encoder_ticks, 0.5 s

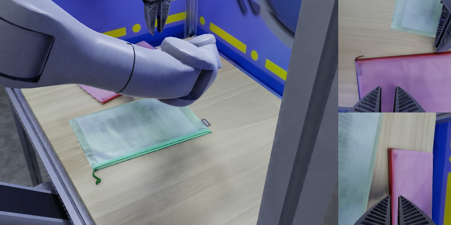R joints 11 -5 -92 -56 -43 46 12, 376 287 44, -19 73 -65, -17 63 76, 11. L joints -76 48 146 -98 -37 41 -59, 503 371 178, -3 13 -99, -99 -17 0, 22. Camera -5 -750 788, 35 71 -61, 90 -44 0
2177,1987,998,1408,1554,2566,2187,11,1186,2595,3707,937,1628,2513,1374,22

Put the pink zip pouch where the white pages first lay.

2174,1990,998,1413,1548,2567,2183,11,1186,2595,3707,937,1628,2513,1374,24
